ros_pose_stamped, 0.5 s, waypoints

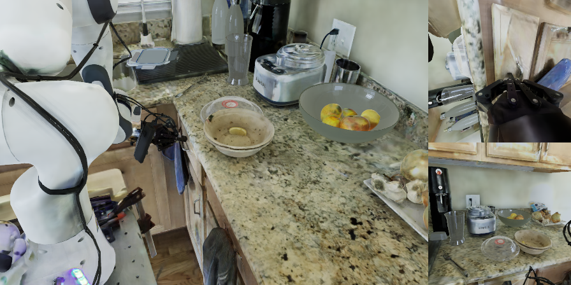R 373 470 -89, 91 -8 -40, -40 6 -91, 0. Camera 90 -454 611, 32 73 -60, 92 -40 0
pose: {position: {x: 0.3728, y: 0.4704, z: -0.0893}, orientation: {x: -0.556, y: 0.627, z: -0.398, w: 0.374}}
gripper: {position: 0.0004}

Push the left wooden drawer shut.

pose: {position: {x: 0.3810, y: 0.4751, z: -0.0952}, orientation: {x: -0.567, y: 0.620, z: -0.401, w: 0.364}}
gripper: {position: 0.0000}
